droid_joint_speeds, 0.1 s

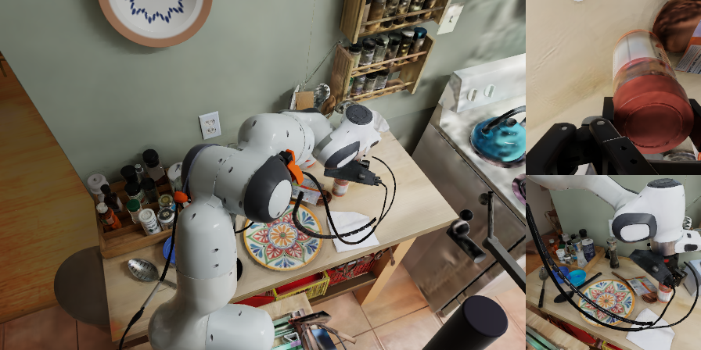R joints -21 23 -32 -112 28 143 -39, 420 -518 147, 18 -14 -97, 55 83 -2, 56. Camera -236 -39 1126, 59 -18 -79, -29 -96 0

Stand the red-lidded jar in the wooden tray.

[0.33, -0.39, 0.00, -0.12, -0.45, -0.15, 0.44, 0.52]
